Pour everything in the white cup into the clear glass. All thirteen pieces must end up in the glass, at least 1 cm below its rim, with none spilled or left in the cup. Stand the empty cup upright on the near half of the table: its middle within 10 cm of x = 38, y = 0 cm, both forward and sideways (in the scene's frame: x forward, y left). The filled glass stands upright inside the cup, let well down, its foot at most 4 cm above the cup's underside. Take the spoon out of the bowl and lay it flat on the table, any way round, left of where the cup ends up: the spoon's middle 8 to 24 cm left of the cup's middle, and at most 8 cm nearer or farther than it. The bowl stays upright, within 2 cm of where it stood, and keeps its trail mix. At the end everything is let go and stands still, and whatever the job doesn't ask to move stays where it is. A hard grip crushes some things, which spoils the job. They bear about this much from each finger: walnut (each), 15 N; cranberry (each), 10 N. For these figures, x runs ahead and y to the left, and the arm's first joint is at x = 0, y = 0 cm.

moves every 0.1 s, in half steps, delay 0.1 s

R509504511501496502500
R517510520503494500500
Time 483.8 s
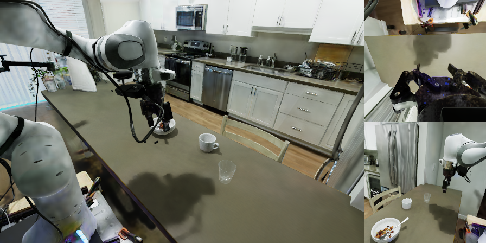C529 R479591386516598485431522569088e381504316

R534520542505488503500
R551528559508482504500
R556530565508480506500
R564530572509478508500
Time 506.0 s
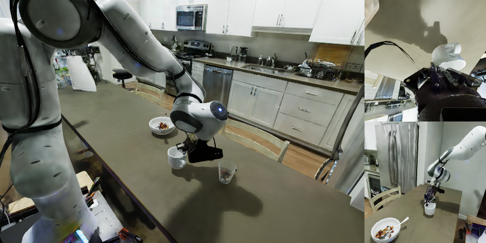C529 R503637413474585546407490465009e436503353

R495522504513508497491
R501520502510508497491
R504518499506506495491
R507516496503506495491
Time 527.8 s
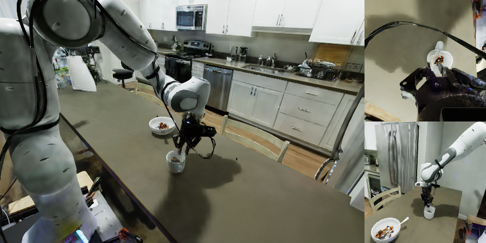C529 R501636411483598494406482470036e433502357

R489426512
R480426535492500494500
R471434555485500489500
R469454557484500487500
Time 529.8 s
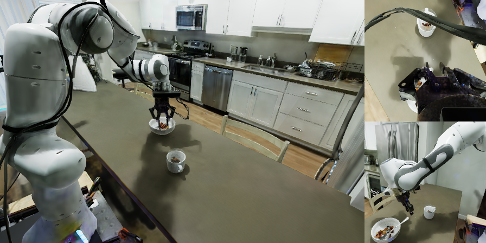C529 R475624452507593465405495468040e428508376

R498504545487504487500
R500504541490504488500
R505504532491502489500
R504504527491502489500
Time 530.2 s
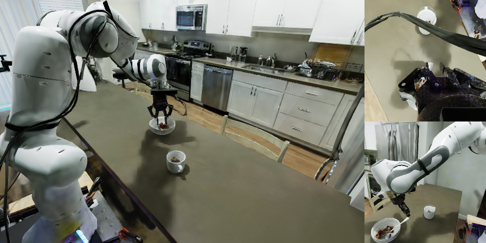C529 R473624457509592461405496468040e429511381

R505504525491502489500
R502504527493502488500
R501504530493502488500
R502504527494502489500
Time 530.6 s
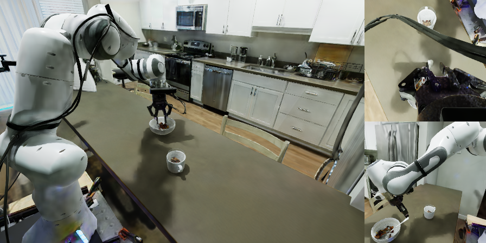C529 R472624459510591459405497468040e429513383

R505504522494502489500
R508504516495502491500
R510504512495504491500
R510504510495504491500
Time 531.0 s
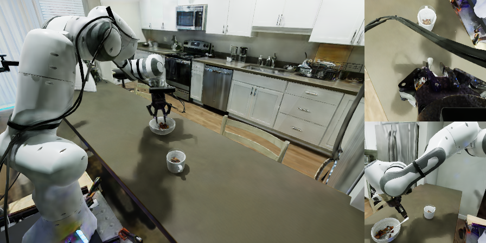C529 R471625461511590459405497468040e429514385

R509504508495502491500
R508504509496502493500
R504504507
R504502505
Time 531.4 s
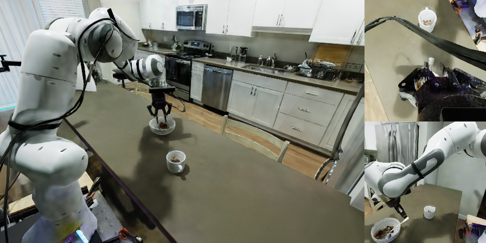C529 R472625462514589457405500469040e429515386

hold
R503498497
R502498496
R500498497
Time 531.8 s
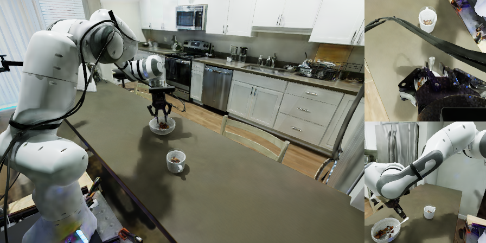C529 R472625462514589456405500469040e429516387

hold
R497498497
R497498497
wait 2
R499508496
R499518493
R500536490
R500548490
R501556494
